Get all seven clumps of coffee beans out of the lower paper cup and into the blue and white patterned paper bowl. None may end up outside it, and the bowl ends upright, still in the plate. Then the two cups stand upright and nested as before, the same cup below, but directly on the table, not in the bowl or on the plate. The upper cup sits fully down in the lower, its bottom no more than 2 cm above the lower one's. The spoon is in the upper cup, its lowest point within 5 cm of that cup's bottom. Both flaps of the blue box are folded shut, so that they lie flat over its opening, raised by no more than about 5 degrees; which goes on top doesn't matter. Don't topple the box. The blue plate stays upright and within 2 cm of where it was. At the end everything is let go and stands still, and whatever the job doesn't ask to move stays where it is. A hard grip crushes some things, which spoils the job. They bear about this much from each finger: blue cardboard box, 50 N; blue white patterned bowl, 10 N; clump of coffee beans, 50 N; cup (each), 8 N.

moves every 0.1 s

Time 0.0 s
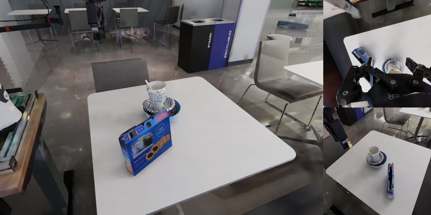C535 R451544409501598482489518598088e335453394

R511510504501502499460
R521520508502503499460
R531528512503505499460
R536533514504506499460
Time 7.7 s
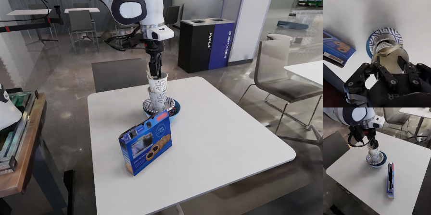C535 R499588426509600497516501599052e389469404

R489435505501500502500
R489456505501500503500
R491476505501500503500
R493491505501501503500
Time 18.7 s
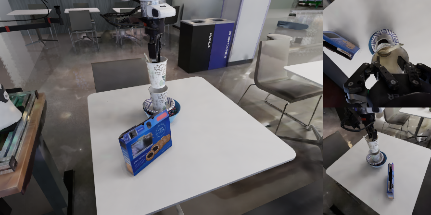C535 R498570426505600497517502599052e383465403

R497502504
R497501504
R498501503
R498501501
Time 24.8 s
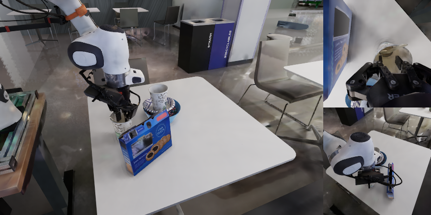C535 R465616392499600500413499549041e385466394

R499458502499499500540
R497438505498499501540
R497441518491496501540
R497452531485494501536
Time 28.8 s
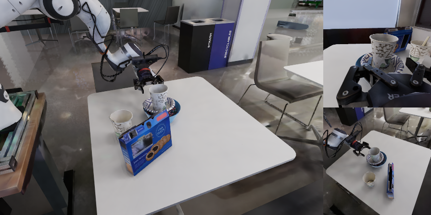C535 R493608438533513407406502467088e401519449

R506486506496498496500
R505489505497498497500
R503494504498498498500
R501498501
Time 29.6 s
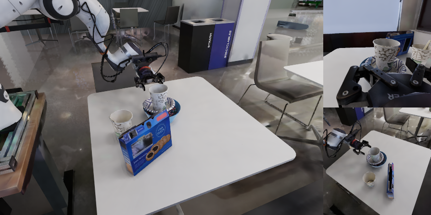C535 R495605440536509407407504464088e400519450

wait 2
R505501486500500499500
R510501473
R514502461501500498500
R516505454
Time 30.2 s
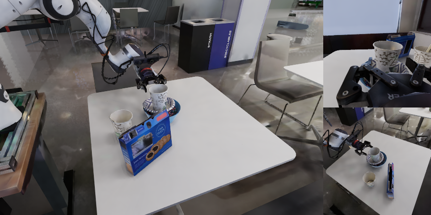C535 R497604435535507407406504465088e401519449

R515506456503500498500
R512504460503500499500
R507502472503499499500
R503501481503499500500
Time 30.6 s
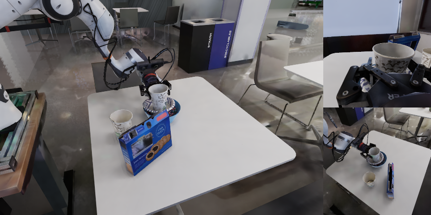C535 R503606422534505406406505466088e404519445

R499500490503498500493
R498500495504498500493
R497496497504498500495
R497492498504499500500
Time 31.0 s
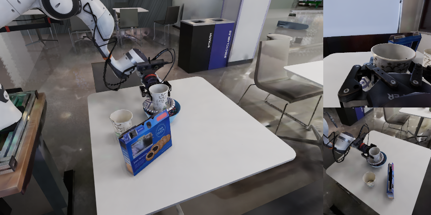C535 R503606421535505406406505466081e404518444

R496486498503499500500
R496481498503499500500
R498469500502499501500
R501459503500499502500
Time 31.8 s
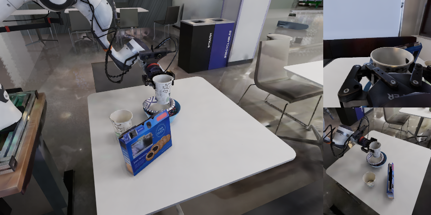C535 R507592423535505407406504465081e403511443

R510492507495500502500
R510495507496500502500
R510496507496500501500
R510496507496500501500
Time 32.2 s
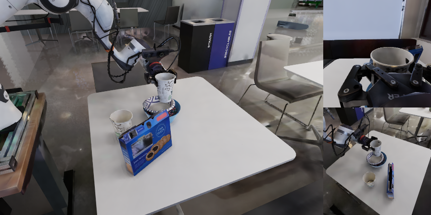C535 R509590424535502407406502465081e403514444

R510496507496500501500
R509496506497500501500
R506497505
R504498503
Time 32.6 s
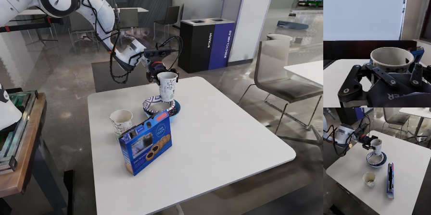C535 R511590425536501407407501464081e404516444

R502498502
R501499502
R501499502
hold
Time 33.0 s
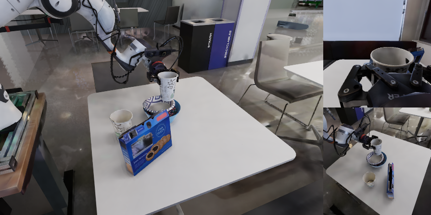C535 R512589426536500407407500464081e404517444

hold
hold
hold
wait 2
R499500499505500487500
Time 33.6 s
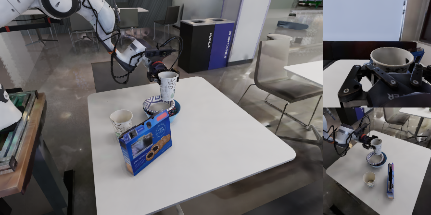C535 R512589426536500407407501464081e404518445

R499500499510500474500
R499501499517500456500
R498502500522500443500
R498503500525500437500
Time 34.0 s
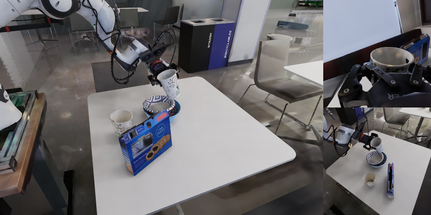C535 R512588426535498407416543467081e403518445

R498505500526500435500
R499507499523500446500
R501510499519499457500
R502513498516499466500
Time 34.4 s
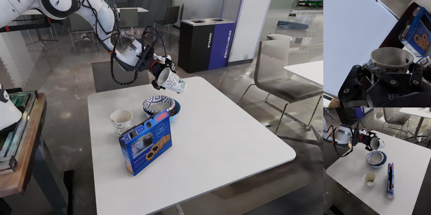C535 R512588426535497406451585479081e403519446

R503514498514499470500
R503516497514500471500
R503517498514500472500
R503518498513500473500
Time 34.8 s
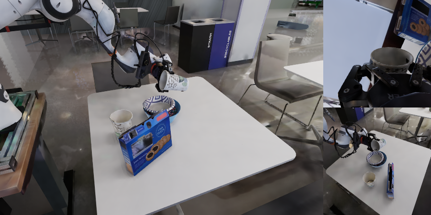C535 R512590425535498406474596488081e403520447

R503517499512499474500
R502515499510499480500
R502515499510499480500
R502515498511500479500
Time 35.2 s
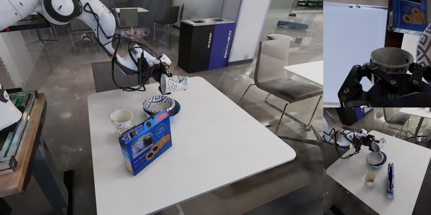C535 R513593425535497406497600496081e403523447

R502514498510500482500
R502512499510500482500
R502510499510500482500
R501509499510500481500
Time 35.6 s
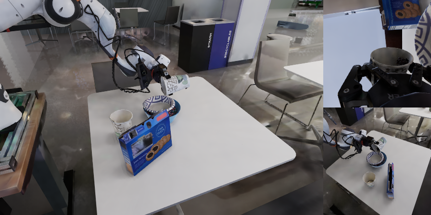C535 R513595425535497406517598504081e403525447

R501508499510499481500
R501508499510499481500
R500509499510499482500
R500509499510500483500
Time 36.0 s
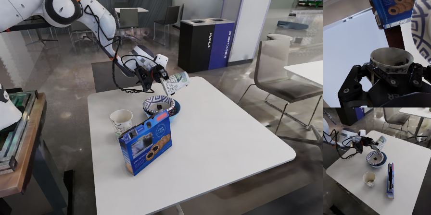C535 R514595425535497406533594510081e403525448

R500509498510500483500
R500508498510500483500
R500508498509500483500
R500508498509500484500
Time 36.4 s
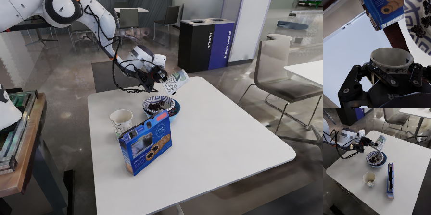C535 R513595425535497406550585516081e403526448

R500509498509500484500
R500509498508499488500
R500509498506499493500
R500508498505500497500
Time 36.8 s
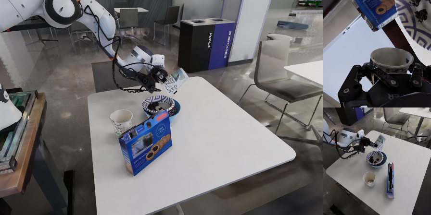C535 R514595425535498406559578520081e403526448

R499508498504500498500
R499508497503500499500
R499508498503500499500
R499506498
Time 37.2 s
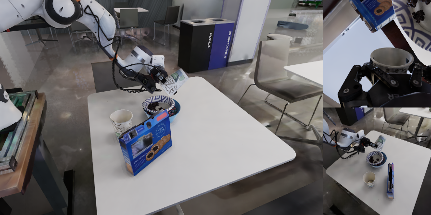C535 R514596425535499406560577522081e403526448

R499504498
R499502498
hold
hold
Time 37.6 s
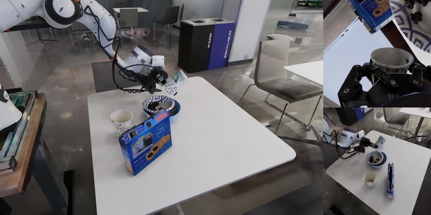C535 R514597425535500406560577522081e403526448

hold
hold
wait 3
R500499500495500515500
R500499500489500530500
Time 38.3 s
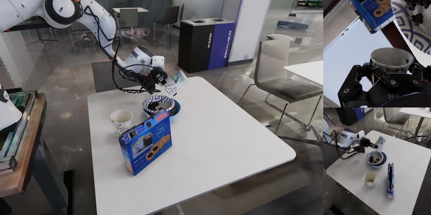C535 R513598425535500406555581520081e403526448

R500498501482500549500
R501498501477500562500
R501498501474500570500
R501498501473500573500
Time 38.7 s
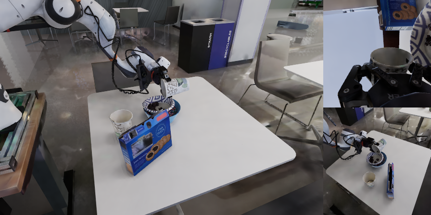C535 R513598425536499407501600500081e403526448

R486493498481502560500
R472488496488505547500
R471486496494505530500
R463483496498507525500
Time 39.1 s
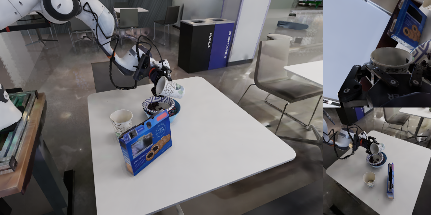C535 R509597425533501406460591487081e402522448

R457482495499508524500
R463485495500507519500
R459485496500507519500
R455485495499508520500
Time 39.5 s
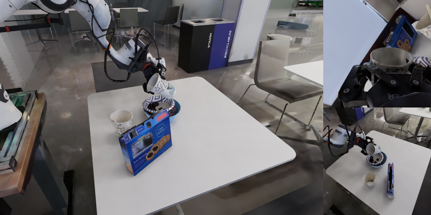C535 R500594424527507404443582490081e400513447

R460487496499507518500
R457487496499507519500
R455487496499507520500
R458487497499506518500
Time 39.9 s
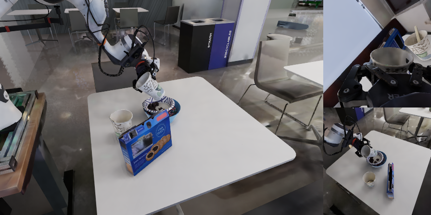C535 R488593423519510402429570493081e398506446

R456488497500506518500
R453488497500506518500
R454489497499506518500
R452490497499506519500
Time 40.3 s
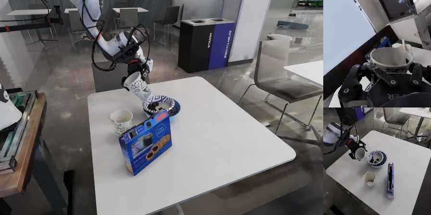C535 R473592422510512401417555498081e396500445

R451492497499506519500
R455494497499506518500
R457500497499507520500
R458507497499508522500
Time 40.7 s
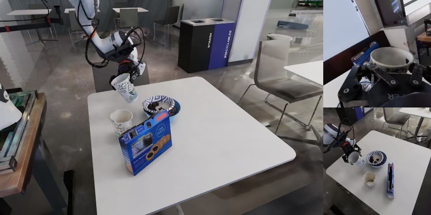C535 R461593421503512401409542502081e394496444

R470505498500506517500
R479516498500506518500
R486526499499507520500
R491526500499507517500
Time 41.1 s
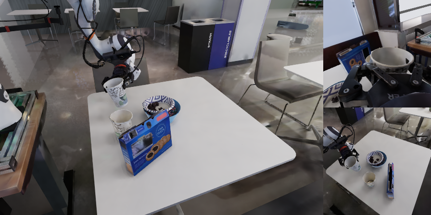C535 R451598420495512401403523508081e395498444

R497532501498507516500
R502533504498507515500
R504532506499507514500
R505528507499506512500
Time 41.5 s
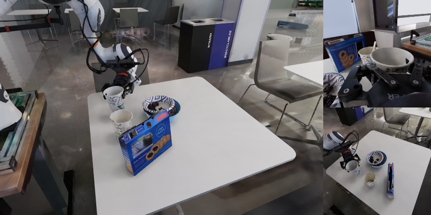C535 R450608419489510401401510512081e399506445

R505523507499506510500
R504518507499505507500
R504515507499504505500
R504512507499503504500
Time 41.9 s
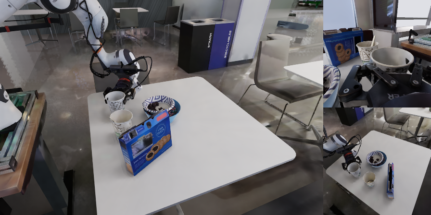C535 R450614419487509401401505514081e401513446

R503510506500503503500
R503508506500503502500
R503508505500503502500
R503509505500503502500
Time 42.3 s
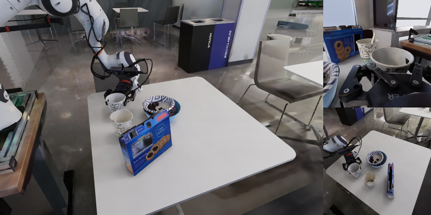C535 R450616419486509401401504514081e401515447

R503507505500503502500
R502506505500502502500
R502503504
R502502504
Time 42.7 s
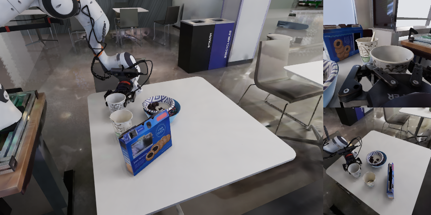C535 R450617419486509401401504514081e402517447

R503501504
R503501504
R503500503
R503501502
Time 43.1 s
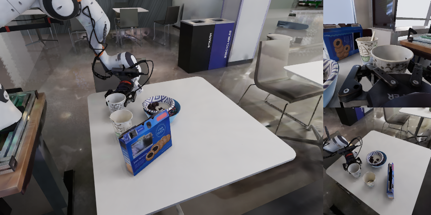C535 R451617420485509402401503516081e402518446

R502501501
hold
hold
hold
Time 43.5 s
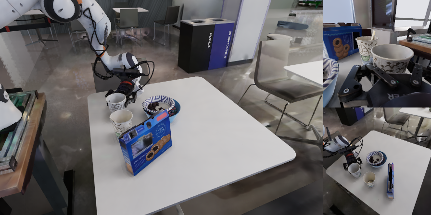C535 R451618420484509402401502517081e403519446

R501498500
R501498500
R501498500
R501498500
R501498500
R500498500
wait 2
R500501500500500500507
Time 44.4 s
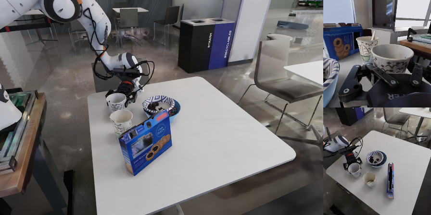C535 R451618420484508402401502516082e403519446

R499504500500500500507
R500505505500500500505
R501506509
R502507514
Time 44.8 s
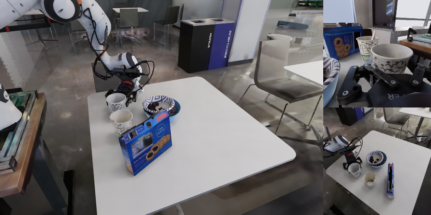C535 R451618421484509402401502516088e403520446

R503507517
R504504528
R506501538
R507499546
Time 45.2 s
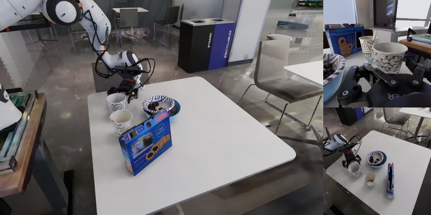C535 R453617429486508401401502514088e402523449

R505502537
R504492522507504498460
R505482508514506496460
R505468491521507494460
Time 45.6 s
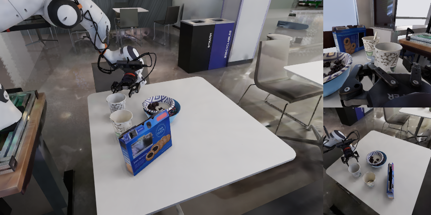C535 R455614437486512402401504514071e400523450

R505459479526508492460
R501453469529508492467
R495451463530508491477
R490455462530508490486
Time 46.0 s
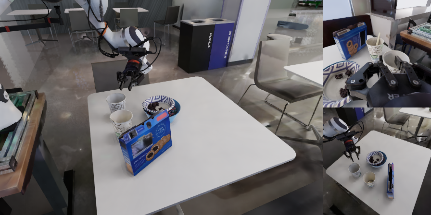C535 R462600430482537409403506522036e400500438

R486460463529507490495
R484468465529506490500
R485475466528506490500
R486483467528506491500
